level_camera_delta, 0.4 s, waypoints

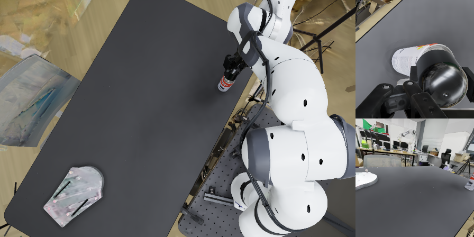R 221 955 282, -24 87 -43, -90 -37 -24, 52. Camera 1118, 0 100 10, 100 0 0

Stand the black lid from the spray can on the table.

R502448501499500501460
